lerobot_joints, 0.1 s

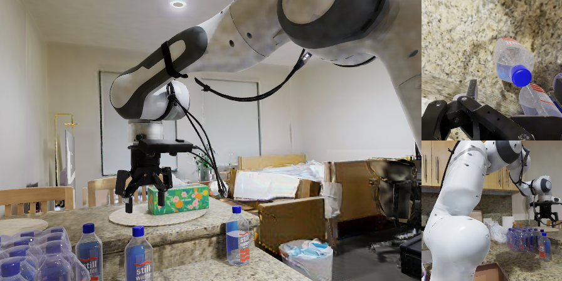R joints 4 16 -1 -94 1 111 3, 646 40 222, 0 1 -100, -1 100 1, 88. Camera 25 405 381, 72 -70 2, -69 -72 -3
{"j1.pos": 3.6, "j2.pos": 15.7, "j3.pos": -0.5, "j4.pos": -94.5, "j5.pos": 0.8, "j6.pos": 111.5, "j7.pos": 2.8, "grip.pos": 100}

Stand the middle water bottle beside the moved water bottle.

{"j1.pos": 4.1, "j2.pos": 17.2, "j3.pos": -0.3, "j4.pos": -92.3, "j5.pos": 0.6, "j6.pos": 110.2, "j7.pos": 3.7, "grip.pos": 100}
